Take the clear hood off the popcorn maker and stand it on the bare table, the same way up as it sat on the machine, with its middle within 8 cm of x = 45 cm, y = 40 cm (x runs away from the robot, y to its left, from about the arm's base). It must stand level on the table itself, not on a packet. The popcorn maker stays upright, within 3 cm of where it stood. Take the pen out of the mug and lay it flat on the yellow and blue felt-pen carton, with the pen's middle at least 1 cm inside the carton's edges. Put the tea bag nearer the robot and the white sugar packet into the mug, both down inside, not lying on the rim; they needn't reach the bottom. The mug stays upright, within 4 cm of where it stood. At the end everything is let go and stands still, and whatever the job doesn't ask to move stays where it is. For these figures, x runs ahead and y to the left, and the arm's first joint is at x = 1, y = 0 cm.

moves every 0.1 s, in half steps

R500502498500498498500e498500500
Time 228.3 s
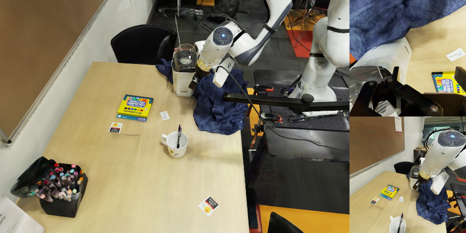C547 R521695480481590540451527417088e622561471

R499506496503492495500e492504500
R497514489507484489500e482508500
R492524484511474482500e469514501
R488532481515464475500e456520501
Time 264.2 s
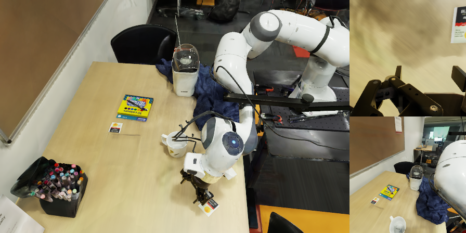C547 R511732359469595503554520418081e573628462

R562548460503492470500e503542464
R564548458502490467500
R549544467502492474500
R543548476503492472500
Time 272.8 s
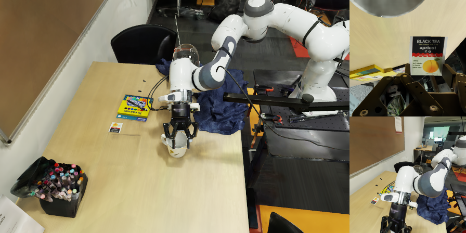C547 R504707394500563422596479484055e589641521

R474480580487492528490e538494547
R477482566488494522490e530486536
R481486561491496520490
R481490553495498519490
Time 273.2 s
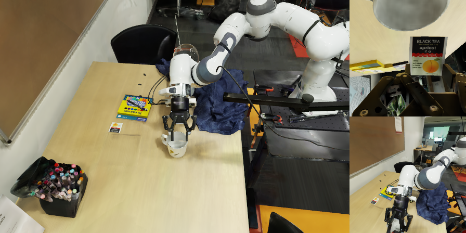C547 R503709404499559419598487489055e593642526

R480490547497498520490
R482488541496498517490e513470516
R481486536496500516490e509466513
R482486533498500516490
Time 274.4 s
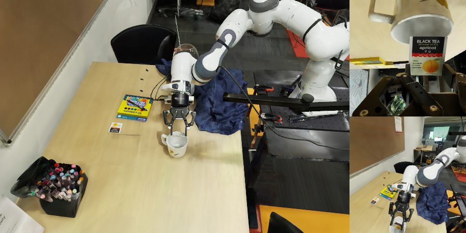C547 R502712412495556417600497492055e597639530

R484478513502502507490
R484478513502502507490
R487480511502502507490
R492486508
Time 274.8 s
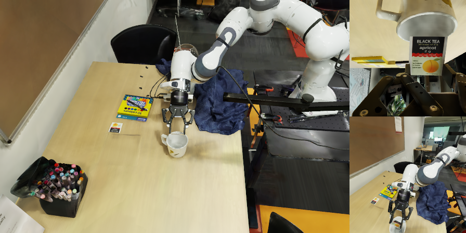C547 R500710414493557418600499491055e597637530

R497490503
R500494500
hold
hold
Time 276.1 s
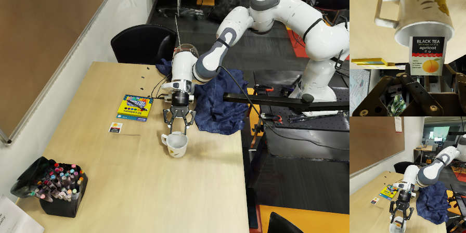C547 R501714415493557418600500491055e597637530

R490546491
R488534491
R486528490
R486528490e480504481
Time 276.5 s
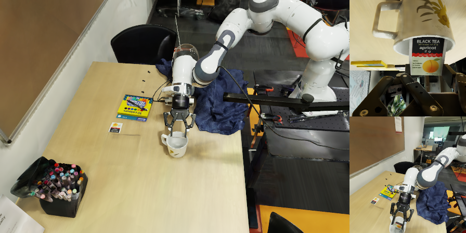C547 R501717415493556418600500491055e596638529

R488530491e481502479
R488532491
R489534493
R489528495
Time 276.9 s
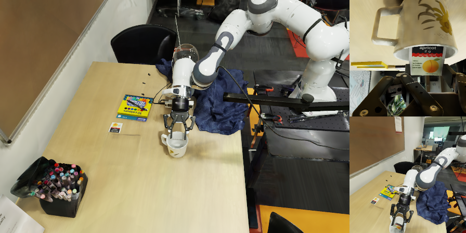C547 R501721414493556417600500491055e595638528

R489522495
R489516493
R491514494502500499514e485498484
R492514492502500499506
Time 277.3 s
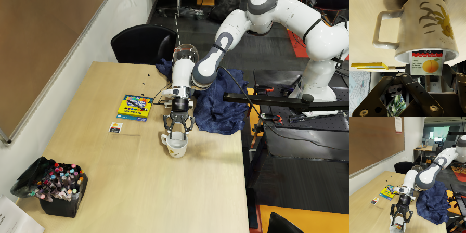C547 R501722414493556417600499491058e594638527

R494512492502500500506
R495508497
R498504500
hold
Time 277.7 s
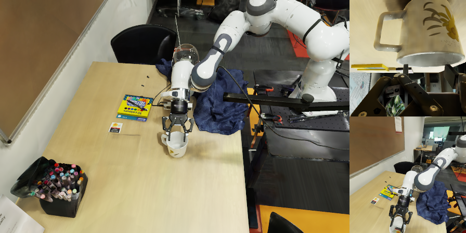C547 R500723413492556418600500491061e593638526

R501500504
R503498503
R503498503
R504498501
R504498501
R504498501
R504498501
R504498501
R504498501
R504498501
R504498501
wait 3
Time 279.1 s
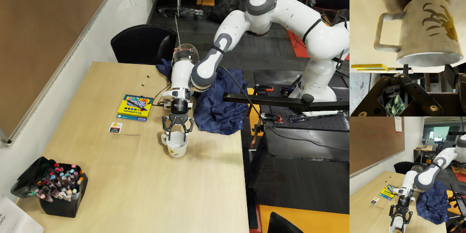C547 R500723413493557418600500491061e593638526

hold
hold
hold
R498466500500500500490
R498432500500500500490
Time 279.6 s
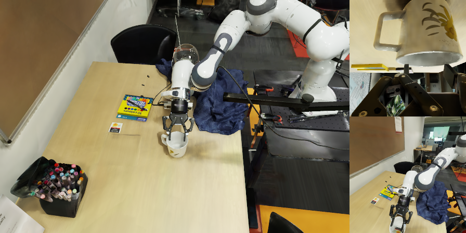C547 R500722413492556418600500491055e593636526

R499392520511504505492
R502366540523508508500
R510366577533510510500
R519376606539510510500
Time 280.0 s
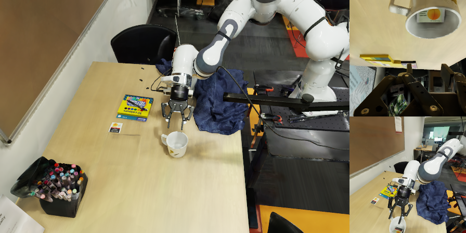C547 R498703418486560422599507488051e598623529

R523394629541510510500
R524406644539512510500
R525426632533510508495
R522440617527508507495
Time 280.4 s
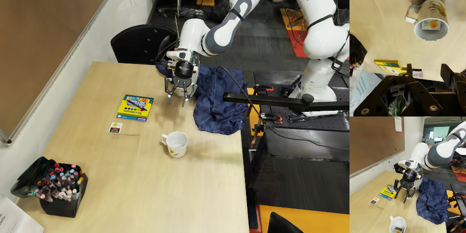C547 R500689437478571433597515484048e610603532

R520448600524506504495
R513460571518504502500
R509458570518502502500
R508456574517502504500
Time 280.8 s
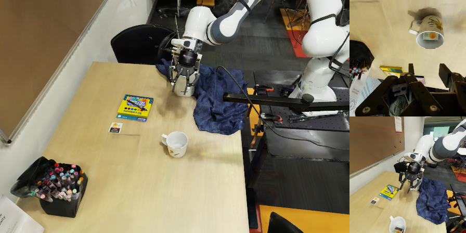C547 R502684449474575439597519482046e619595532

R505450586519504505500e559472511
R504456575516504504500e551480511
R505456580516504504492
R504454583516504504492
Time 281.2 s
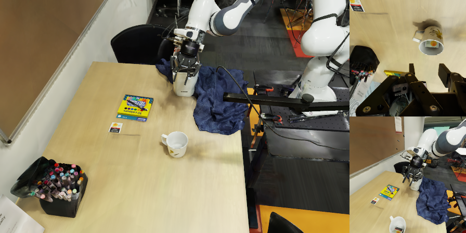C547 R503679460471578444596523481041e626591533

R504450592517504506494
R501456579517504506500
R502458583517502506495
R503458587518502509495
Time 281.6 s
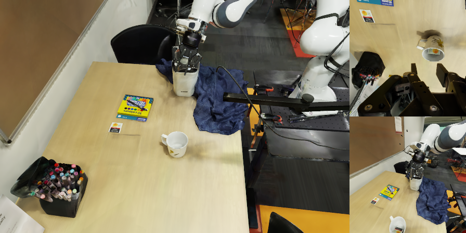C547 R504675471467580450594526480035e633588534

R503454597520502509495
R502458585518502509500
R501460589518502509500
R502462591520502509500
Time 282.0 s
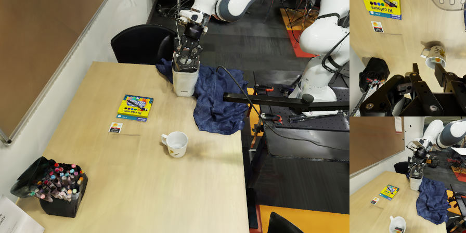C547 R504671482463582456593531479032e639586533

R502460601520504509500
R501462587518504509500e540496504
R500464591520504509500e540498504
R501468595520504509500
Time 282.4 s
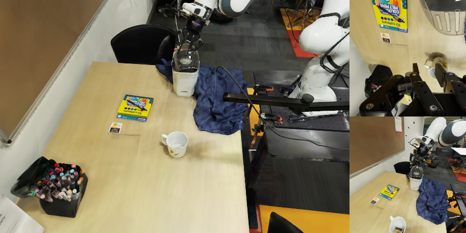C547 R505669494459583463591536480032e644584533

R501468605522506512500
R498470592518506511500
R497474596520506511500
R494480599521506514500
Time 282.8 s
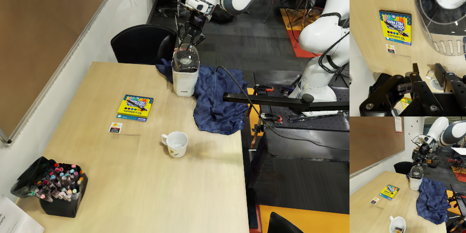C547 R507668506455584470589540480032e649584533

R492482605525508516500
R489484594523506516500
R489494584521506516500
R490498572519506515500
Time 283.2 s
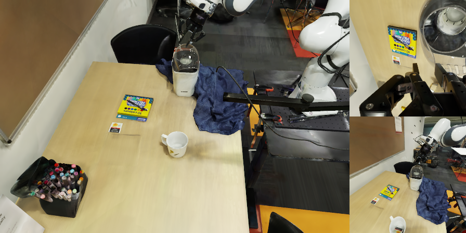C547 R507670517450584478587546481032e651583532

R490502565517506515500
R490500557516504512500
R489496551514504512500
R489492545512504509500
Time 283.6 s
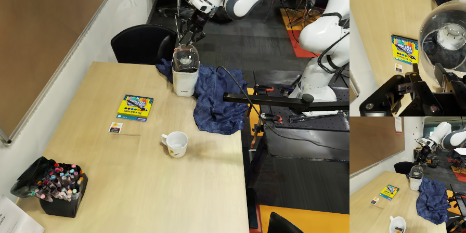C547 R508673523447583483585550482032e651582532

R488490538512504509500
R487488536512504509500
R485488533510502509500
R485490533510504509500e498502501
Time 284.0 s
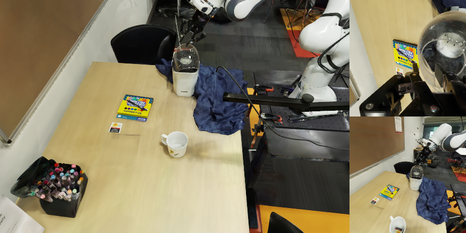C547 R508674527446583486584552483032e651581531

R485488529508502508500
R484486523506502508500
R482482516504504507500
R481480512502504507500
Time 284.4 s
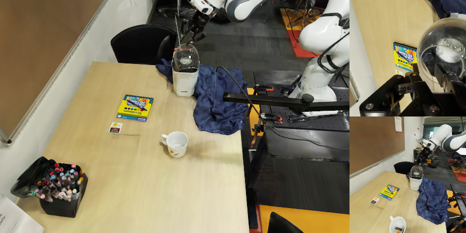C547 R508675528445583488583553484032e651582531

R481480512502504507500
R483482512503504505500
R485484511
R487486509
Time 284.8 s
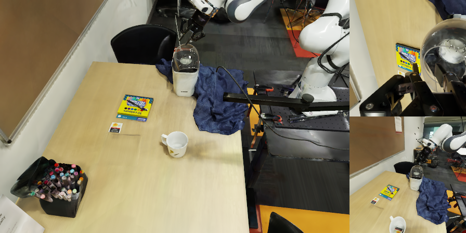C547 R507673529443582489582555484032e651582531

R490490508
R493494504
R498498501
hold
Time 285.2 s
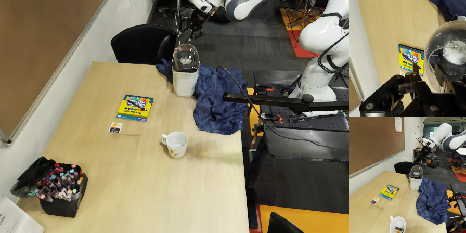C547 R506672530443581490582555483032e650582532

hold
hold
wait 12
R494510499
R491522496
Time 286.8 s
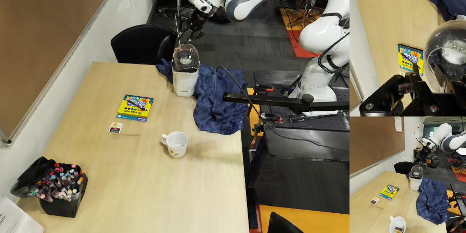C547 R506673530443582490582555484032e650582532

R483534494
R475538492
R474526496
R472520497499502506500
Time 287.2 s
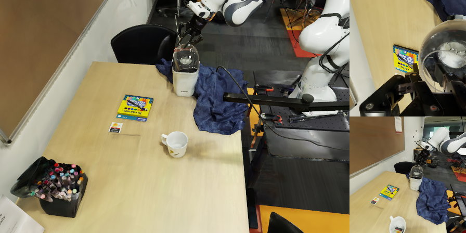C547 R505679529445583490583553485032e646583533

R473516500499502506500
R473516501499502506500
R477508501499502506500
R478506499499502506500
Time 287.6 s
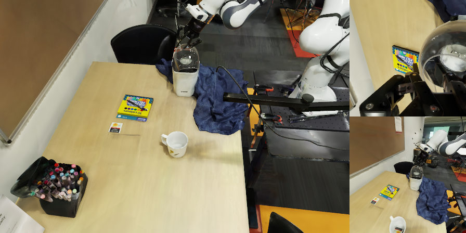C547 R504682529445583489583553485032e644585533

R478506499499502506500
R478508499500502506500
R478510499499502506500
R478508499499504506500
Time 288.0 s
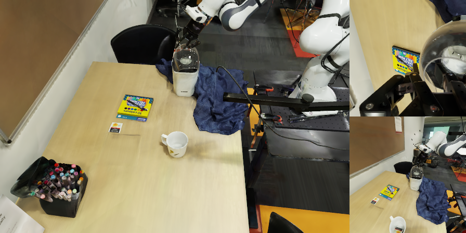C547 R502684528445583489583553485032e642585534

R482504500499504506500
R485500500499502506500
R488498499499502506500
R490498500
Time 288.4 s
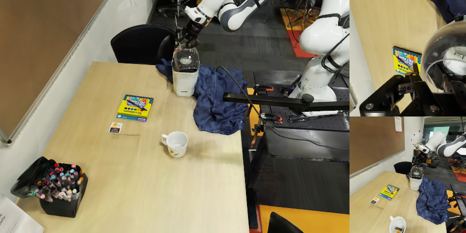C547 R501685528445583490583554484032e640586534

R490498500499502506468
R492498498499502504468
R494498499500502502470
R496498499500500502480
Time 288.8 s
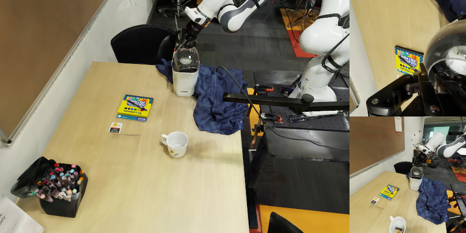C547 R500685528443581489582555483008e640586534

R498498501502500500490
R501502502500500498495
R501502502500500498495
R501502502500500498495
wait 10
R504502499
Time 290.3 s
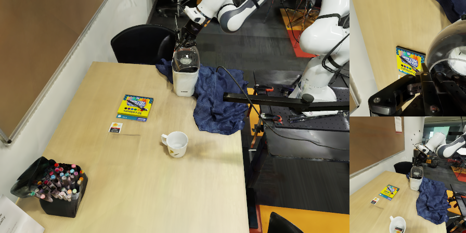C547 R500684528443581490582555484005e640586534

R504502499
R504502499
R504502499
R504502499
R504502499
R504502499
R504502499
R504502499
R504502499
R504468499
R504434499
R506394485500492502495
R505364470499482506495
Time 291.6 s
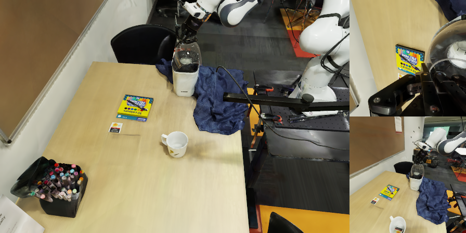C547 R501677528446583489584552484005e643584533

R514390444498478508495
R517424422496476509495
R519456406493476511495
R511472422493480511495
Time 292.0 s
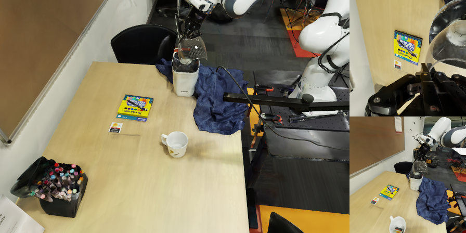C547 R505668517448584483585551494005e650582532

R509478422493484511495
R509480422493486511495
R512480412495484513495e516510510
R505478429495488513495e515510508
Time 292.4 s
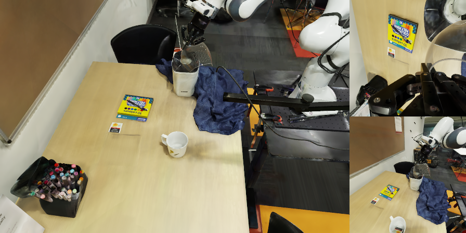C547 R508670505451584477586550499005e651583532

R503480429497490514495
R502480426496490516495
R503482414496490516495
R497478429496494517495
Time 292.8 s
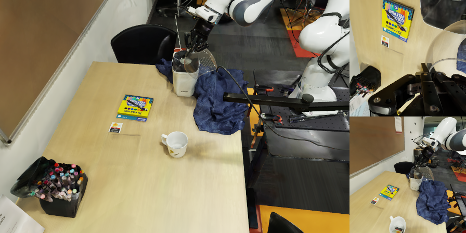C547 R512672494453584473587550504005e651582532

R494482426498494518495
R493484422498494518495
R493488412498494516495
R490486425499496514495
